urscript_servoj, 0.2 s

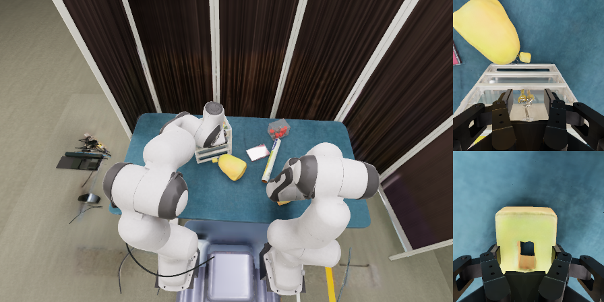R joints -18 5 12 -168 -11 173 119, 322 -268 22, 0 0 -100, -34 94 0, 58. L joints -14 -6 -4 -138 11 140 89, 496 110 234, 19 7 -98, -34 94 1, 42. Camera -197 24 1241, 54 1 -84, 3 -100 1
servoj([-0.3228, 0.0912, 0.2161, -2.9384, -0.1843, 3.0238, 2.0804]) # right
rq_move(81) # right
servoj([-0.2477, -0.1114, -0.0687, -2.4078, 0.1906, 2.4490, 1.5618]) # left
rq_move(129) # left

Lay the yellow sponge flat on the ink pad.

servoj([-0.3725, -0.0169, 0.3234, -2.9544, 0.0148, 2.9370, 1.9322]) # right
rq_move(202) # right
